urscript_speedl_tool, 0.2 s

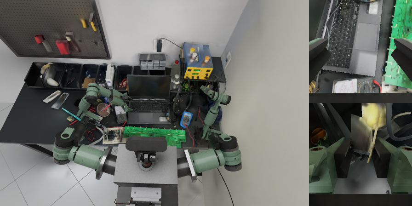R 445 1144 788, 12 74 66, 81 31 -50, 24. L -147 1068 595, 58 81 10, 15 1 -99, 73. Camera 1294, 2 87 50, 100 -2 0

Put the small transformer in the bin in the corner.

speedl(in_tool([0.083, 0.042, 0.086, 0.07, 0.38, -0.04]), a=5) # right
rq_move(255) # right
speedl(in_tool([0.000, 0.000, 0.000, 0.00, 0.00, 0.00]), a=5) # left
rq_move(1) # left
